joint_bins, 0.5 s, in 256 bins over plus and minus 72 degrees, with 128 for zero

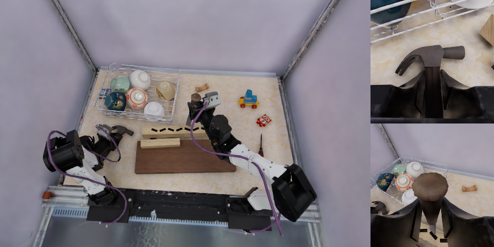R joints 41 79 45 36 14 7, 365 -41 275, 89 46 3, 46 -88 -15, 31. L joints 30 104 11 65 52 23, 309 342 18, 86 -41 -30, -43 -90 -1, 27. Camera -98 -30 987, 46 2 -89, 5 -100 0

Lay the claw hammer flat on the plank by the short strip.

125 130 127 133 109 124 0 129 78 132 71 128 129 0
